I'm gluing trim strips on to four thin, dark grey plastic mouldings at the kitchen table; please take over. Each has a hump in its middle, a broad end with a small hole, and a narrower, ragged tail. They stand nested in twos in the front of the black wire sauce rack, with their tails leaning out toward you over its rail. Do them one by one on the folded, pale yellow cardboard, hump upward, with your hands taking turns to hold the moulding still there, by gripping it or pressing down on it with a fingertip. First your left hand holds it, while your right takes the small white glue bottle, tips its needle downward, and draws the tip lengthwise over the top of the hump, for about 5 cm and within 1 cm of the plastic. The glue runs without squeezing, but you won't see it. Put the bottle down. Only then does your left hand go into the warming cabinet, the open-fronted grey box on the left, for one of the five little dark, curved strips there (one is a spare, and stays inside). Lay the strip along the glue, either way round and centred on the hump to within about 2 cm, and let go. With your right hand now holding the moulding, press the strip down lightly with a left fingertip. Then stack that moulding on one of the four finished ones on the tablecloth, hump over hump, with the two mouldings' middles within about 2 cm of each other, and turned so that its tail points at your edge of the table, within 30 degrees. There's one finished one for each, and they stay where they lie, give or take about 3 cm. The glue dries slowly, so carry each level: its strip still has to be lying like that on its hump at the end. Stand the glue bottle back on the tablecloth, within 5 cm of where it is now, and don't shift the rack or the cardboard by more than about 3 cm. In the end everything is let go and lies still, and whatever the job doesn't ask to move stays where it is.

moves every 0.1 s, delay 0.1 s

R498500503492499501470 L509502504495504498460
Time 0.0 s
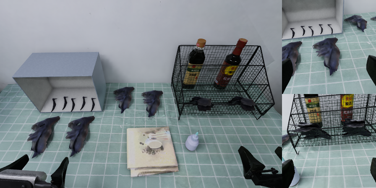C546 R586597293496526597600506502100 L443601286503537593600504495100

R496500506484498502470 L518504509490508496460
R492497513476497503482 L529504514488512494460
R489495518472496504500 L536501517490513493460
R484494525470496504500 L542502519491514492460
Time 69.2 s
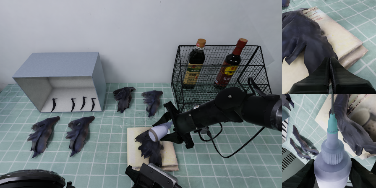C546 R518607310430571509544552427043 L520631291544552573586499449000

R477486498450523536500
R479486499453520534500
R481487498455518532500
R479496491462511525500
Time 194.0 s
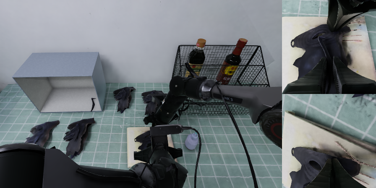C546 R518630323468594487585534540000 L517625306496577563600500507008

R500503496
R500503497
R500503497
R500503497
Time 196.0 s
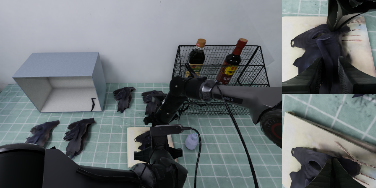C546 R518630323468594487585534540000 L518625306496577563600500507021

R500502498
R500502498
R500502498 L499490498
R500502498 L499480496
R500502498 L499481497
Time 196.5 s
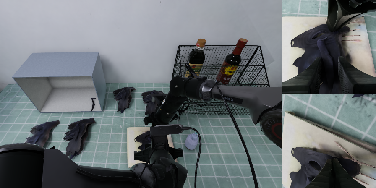C546 R518630323468594487585534540000 L518624305496577563600499507021

R500502498 L499487498
R500502498 L501493500
R500502498 L502494500
R500502498 L502494500
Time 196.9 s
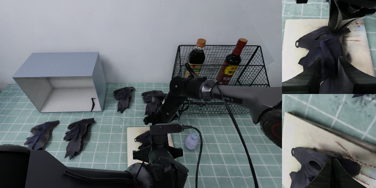C546 R518630323468594487585534540000 L517622305496578563600501506021

R500502498 L502494500
R500502498 L502495501
R500502498 L501497500
R500502498
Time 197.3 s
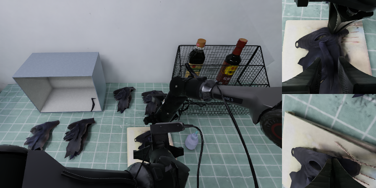C546 R518630323468594487585534540000 L517620305496577563600500507021

R500502498
R500502498
R500502498
R500502498
R500502498499499499490 L499504503500500500478
R500502498 L498508506500500500478
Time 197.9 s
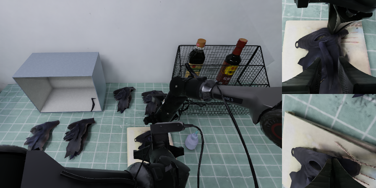C546 R518630323468594487585534540000 L517620305496577563600500507015

R500502498 L498512506500500500491
R500502498 L499515504
R500502498 L498518503
R500502498 L497520502
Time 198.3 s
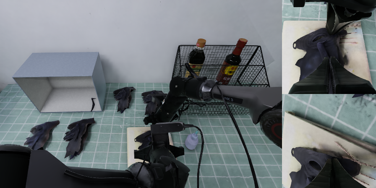C546 R518630323468594487585534540000 L518621305497577564600499507000

R500502498 L497516502
R500502498 L497512502
R500502498 L497509502
R500502498 L496509502
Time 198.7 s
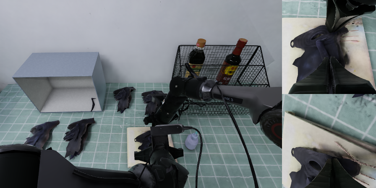C546 R518630323468594487585534540000 L518624305497577564600499507000

R500502498 L496509502
R500502498 L496508501
R500502498 L496497501
R500502498 L496486500
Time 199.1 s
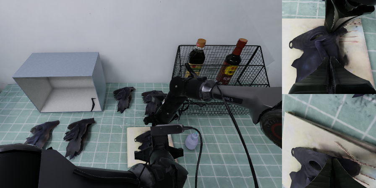C546 R518630323468594487585534540000 L518624306498577564600498506000

R500490502 L495479500
R501479505 L496473500
R503471506 L500475501
R506463510 L503480501
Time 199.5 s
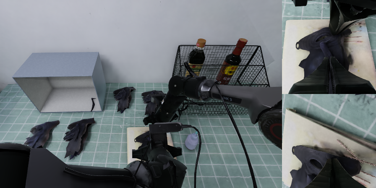C546 R517629322470594484585534541000 L516621305495578562600501506000

R506468514503502501500 L503486501
R505473514505503502500 L503488501
R504479515505503502500 L503488501
R504481515505503502500 L503490501
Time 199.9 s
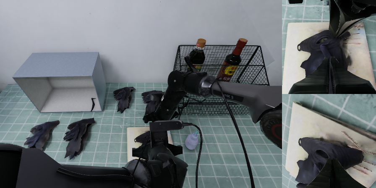C546 R518625321471594481585534541000 L516619306495578563600501506000

R504482515505503502500 L502494500
R504482515505503502500 L501498500
R503484513504502501500
R502489508503502501500
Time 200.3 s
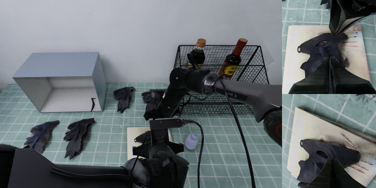C546 R518622323470594484585534540000 L517617306496577563600500507000

R501495503
hold
hold
hold
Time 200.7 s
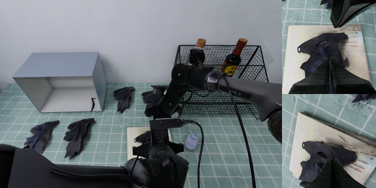C546 R518620324469594486585534540000 L517617306496577563600500507000

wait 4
R508492502501502501500 L500500500500500500540
R516482506503504502500 L500500500500500500540
R523465508507506503500 L501502488493499500540
R527454507509507504500 L502504477487497501539
R526443502512507506500 L502507466480496502525
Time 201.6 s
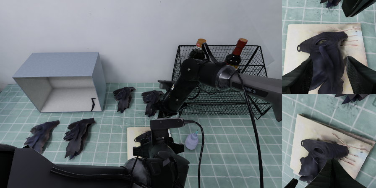C546 R524613326466594492586534537000 L517617305496579561600500508052

R526438499514506506500 L502508460477495503510
R522440497514505506500 L502511459477496504500
R519444496514504505500 L502515460477496504500
R515458496511503504500 L500524477484498504500
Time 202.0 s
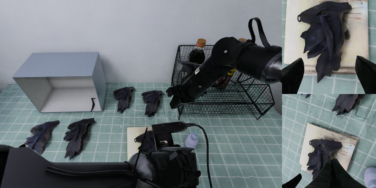C546 R532593327459591510586535536000 L518619294492591540599503514069

R511470497508503503500 L498531494490499503500
R507485498504501501500 L497531506496500502500
R503494499 L498529512
L498525510
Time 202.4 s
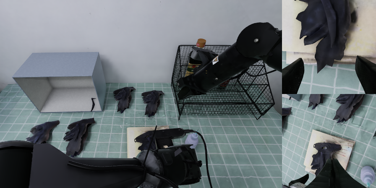C546 R535583326456588519586535537000 L519626291489595529599507515069

L497521509
L497515505
L497511503
L496508501
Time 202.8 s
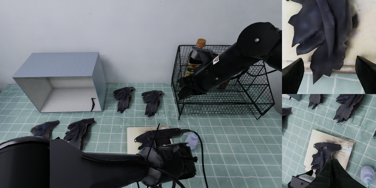C546 R535582326456588519586535537000 L519630293489595529599506515069

L496507501
L496507501
L496507501
L497506501
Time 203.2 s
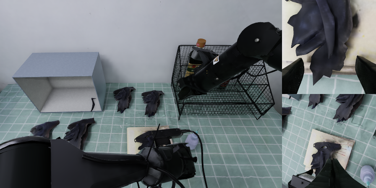C546 R535583326457588519586535537000 L518631293489595529599507515069

L498504500
L499502500
hold
hold
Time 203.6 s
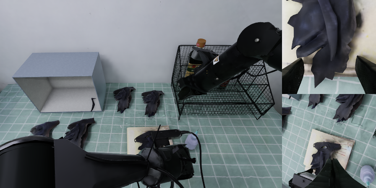C546 R535583326457588519586534537000 L518632293489595529599508514069

hold
L500500500500500500495
L500500500500500500495
L500500500500500500490
L500500500500500500490
L500500500500500500490
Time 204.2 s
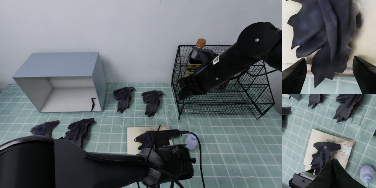C546 R535583326457588519586534537000 L518632293489595529599508514060

L500500500500500500490
L500500500500500500490
L500500500500500500490
L500500500500500500490
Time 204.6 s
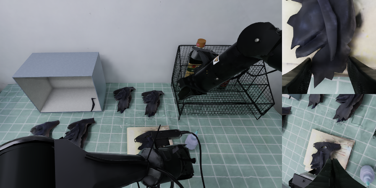C546 R535583326457588519586534537000 L518632293489595529599508514047

L500500500500500500495
L500500500500500500495
L500489500500500500495
L500478500500500500505
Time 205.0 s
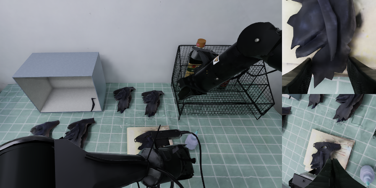C546 R535583326457588519586534537000 L518632293489595529599508514046

L499466500
L498456500
L491454501
L485456501
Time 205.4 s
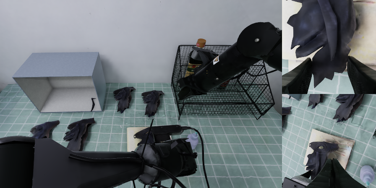C546 R535583326457588519586534537000 L517624293488595530599508513046

L470464502499500499500
L457471503
L443483504
L436491504499501500500
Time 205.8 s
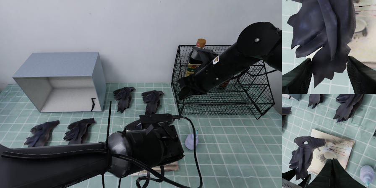C546 R535583326457588519586534537000 L506613295489595529599508513046

L434496505
L436497506500503498500
L436497507500503498500
L436497507500503498500
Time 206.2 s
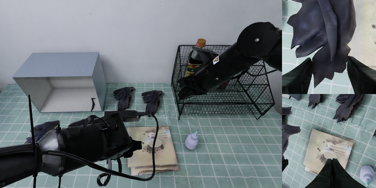C546 R535582326457588519586534537000 L482612296487595528599510512046

L437498507500503498500
L437499507500503498500
L438502507501504497500
L439504507501504497500
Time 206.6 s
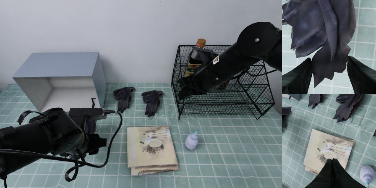C546 R535582326457588519586534537000 L459612298488596527599510510046

L442507508502504498500
L444508509502503498500
L445511511503503499500
L445513512503504499500
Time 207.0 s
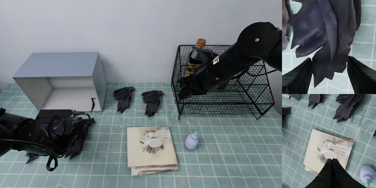C546 R535582326457588519586534537000 L438616299490596526599509508046

L446517512503504499500
L447518512503504499500
L452517511503503500500
L457514511503502500500
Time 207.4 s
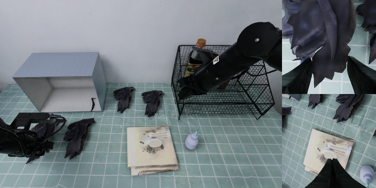C546 R535582326457588519586534537000 L420622300492596527600507504046

L466508512503501500500
L473503513504501501500
L484499511503500501500
L491497509503499500500
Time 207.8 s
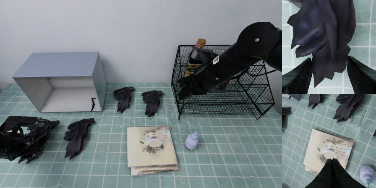C546 R535582326457588519586534537000 L409627301493596527600507501046

L496496508503499500500
L497495508503499500500
L498495507
L497495507
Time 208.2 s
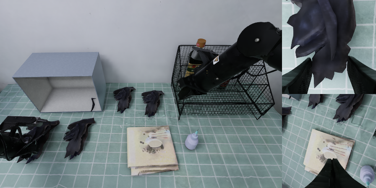C546 R535582326457588519586534537000 L408627302493596527600507501046

L498496506
L498497504
L499499502
hold
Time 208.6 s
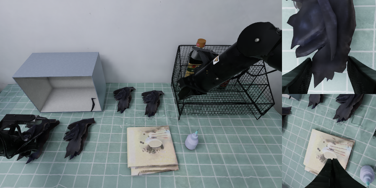C546 R535582326457588519586534537000 L408626303493595529600507502046

hold
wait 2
L500505500496500498500
L501511500493500496500
L501513499492500496500
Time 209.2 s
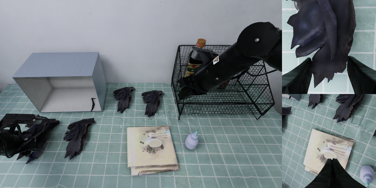C546 R535582326457588519586534537000 L407627304493596529600506502046

L503513497492500496500
L504511497495500497500
L503509497496501498500
L504506497
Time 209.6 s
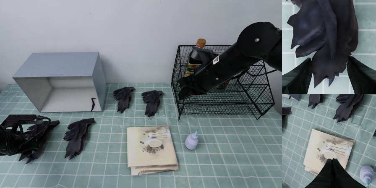C546 R535582326457588519586534537000 L407631304496597523600503503046

L503503498
L503501499
L503501499
L503501499
L503501498
L503501498
L503501498
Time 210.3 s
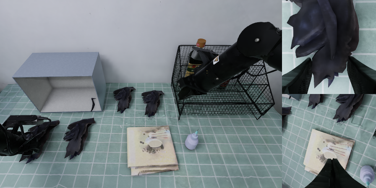C546 R535582326457588519586534537000 L407631304497598522600503503046

L502501499
L502501499
L502501499
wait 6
R500500500500500500540 L501501499500500500518
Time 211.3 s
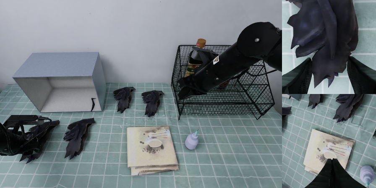C546 R535582326457588519586534537000 L407631304497598522600503502046

R500500500500500500540 L500501499500500500518
R500500500500500500540 L500500499500499500511
R500500500500500500535
R500500500500500500521
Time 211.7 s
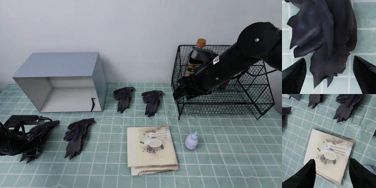C546 R535582326457588519586534537049 L407631304497598521600503502063

R500500500500500500509
hold
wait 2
L499492496
L499485492
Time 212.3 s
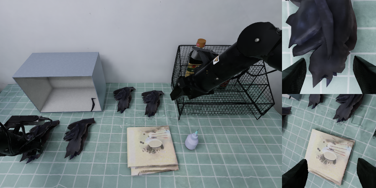C546 R535582326457588519586534537064 L408631303497598521600502503063

L499473486
L499466480
L499458479505500500500
L499453480510501500500
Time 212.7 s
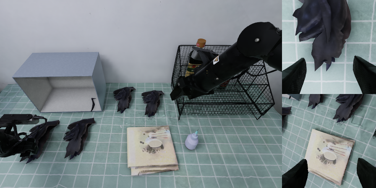C546 R535582326457588519586534537064 L408623299497598522600502503063

L499459485511502500500
L501468490511502500500
L501482495507501500500
L501491499504501500500
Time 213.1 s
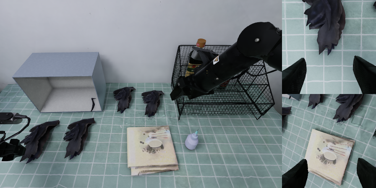C546 R535582326457588519586534537064 L408611294497595532600502502063

L500496500
L500497501
L500497501
L500497501
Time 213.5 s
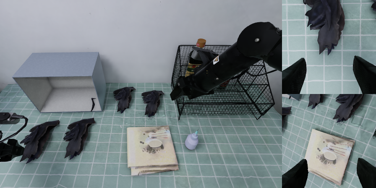C546 R535582326457588519586534537064 L408610294497594534600503502063

L500498501
hold
hold
hold
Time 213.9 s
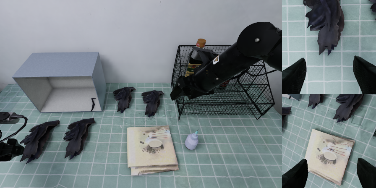C546 R535582326457588519586534537064 L408609294497594534600503502063

hold
hold
hold
hold
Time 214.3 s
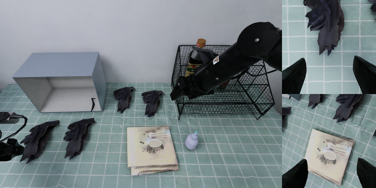C546 R535582326457588519586534537064 L408609294497594535600503502063

hold
hold
hold
hold
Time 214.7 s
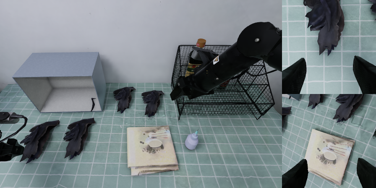C546 R535582326457588519586534537064 L408609294497594535600503502063

hold
hold
hold
hold
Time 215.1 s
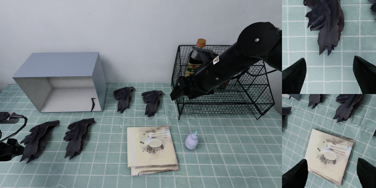C546 R535582326457588519586534537064 L408609294497594535600503502063

done
